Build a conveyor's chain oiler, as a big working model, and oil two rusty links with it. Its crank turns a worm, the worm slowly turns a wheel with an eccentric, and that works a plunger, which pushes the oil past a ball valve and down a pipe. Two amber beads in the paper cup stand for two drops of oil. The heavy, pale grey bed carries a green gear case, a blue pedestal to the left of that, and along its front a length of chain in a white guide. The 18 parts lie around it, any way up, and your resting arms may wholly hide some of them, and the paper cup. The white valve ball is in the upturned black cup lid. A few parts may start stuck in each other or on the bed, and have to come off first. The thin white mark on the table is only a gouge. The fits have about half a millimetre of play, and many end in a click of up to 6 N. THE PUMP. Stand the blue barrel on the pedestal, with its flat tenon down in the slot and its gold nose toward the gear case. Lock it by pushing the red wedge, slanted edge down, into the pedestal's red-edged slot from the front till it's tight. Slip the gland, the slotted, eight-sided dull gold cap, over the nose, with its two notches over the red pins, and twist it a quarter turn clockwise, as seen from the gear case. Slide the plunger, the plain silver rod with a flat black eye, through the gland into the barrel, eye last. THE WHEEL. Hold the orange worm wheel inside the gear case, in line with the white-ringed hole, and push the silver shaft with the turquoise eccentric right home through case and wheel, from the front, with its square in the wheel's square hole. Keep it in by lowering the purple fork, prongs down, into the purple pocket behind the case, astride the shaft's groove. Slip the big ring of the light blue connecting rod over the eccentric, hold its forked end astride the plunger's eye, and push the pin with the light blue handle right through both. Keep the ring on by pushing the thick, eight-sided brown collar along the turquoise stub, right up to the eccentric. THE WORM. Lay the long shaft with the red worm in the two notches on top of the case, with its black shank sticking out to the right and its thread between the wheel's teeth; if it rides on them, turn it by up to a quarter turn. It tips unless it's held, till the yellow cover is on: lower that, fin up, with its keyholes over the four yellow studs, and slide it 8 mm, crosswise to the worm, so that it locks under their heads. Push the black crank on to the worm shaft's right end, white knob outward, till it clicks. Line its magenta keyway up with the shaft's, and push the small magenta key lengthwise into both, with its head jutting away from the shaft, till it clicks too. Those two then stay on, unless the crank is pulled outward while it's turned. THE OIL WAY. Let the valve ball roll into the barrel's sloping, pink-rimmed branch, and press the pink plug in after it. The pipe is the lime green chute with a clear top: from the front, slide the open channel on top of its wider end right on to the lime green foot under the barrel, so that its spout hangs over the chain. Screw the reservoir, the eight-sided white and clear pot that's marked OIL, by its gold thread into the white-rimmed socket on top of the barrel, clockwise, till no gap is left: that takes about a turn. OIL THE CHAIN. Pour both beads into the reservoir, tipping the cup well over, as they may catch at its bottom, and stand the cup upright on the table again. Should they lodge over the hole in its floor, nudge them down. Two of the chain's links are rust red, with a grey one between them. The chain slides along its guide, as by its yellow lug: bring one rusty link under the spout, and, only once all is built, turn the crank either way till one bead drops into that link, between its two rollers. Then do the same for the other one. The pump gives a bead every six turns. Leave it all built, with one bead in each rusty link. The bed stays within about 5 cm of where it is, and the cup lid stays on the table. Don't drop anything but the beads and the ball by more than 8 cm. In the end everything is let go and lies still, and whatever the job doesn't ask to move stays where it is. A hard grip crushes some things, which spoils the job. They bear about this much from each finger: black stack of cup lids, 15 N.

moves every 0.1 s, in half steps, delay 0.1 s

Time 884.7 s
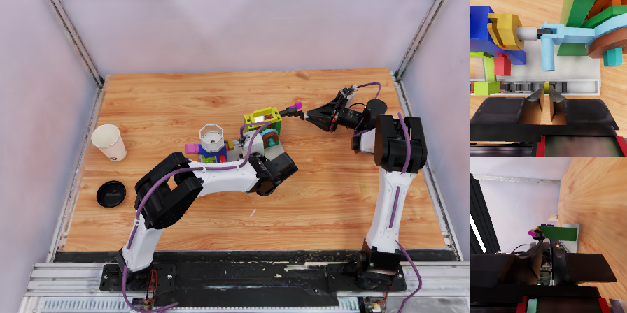C559 R551711414410499545500600504015 L504730374477561576596500528010

R474456550
R477440540
R483446522506494501490
R486460508504492500490
R487470502504492500490
